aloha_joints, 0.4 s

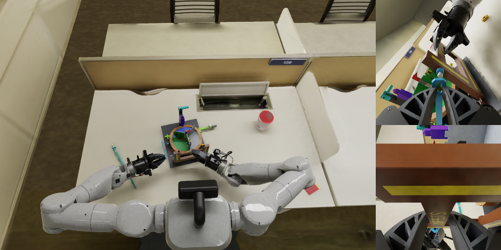R joints -15 -33 -44 -113 153 -15 47, 353 -10 134, 53 85 3, 3 1 -100, 24. L joints -2 -4 49 -112 7 -39 18, 332 144 139, 41 -90 -17, -59 -12 -79, 17. Camera -106 45 1272, 48 -3 -87, -4 -100 1
[-0.042, -0.074, 0.859, -1.963, 0.119, -0.685, 0.319, 0.19, -0.264, -0.583, -0.767, -1.970, 2.669, -0.265, 0.818, 0.27]

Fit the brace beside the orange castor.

[-0.042, -0.074, 0.859, -1.963, 0.119, -0.685, 0.319, 0.00, -0.250, -0.579, -0.764, -1.987, 2.692, -0.261, 0.783, 0.00]
